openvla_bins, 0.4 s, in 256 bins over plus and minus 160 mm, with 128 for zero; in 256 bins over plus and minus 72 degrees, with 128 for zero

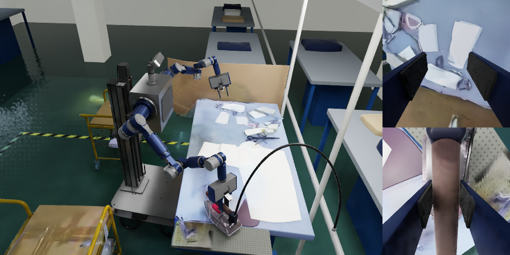R 166 409 1470, 9 89 45, -78 35 -52, 30. L 256 -252 2252, 30 80 52, -95 21 23, 53. Base. Head 6 52. Camera 1284, 0 -83 -56

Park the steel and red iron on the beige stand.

130 139 114 128 112 117 0 128 128 128 128 128 128 157 128 128 128 128 128
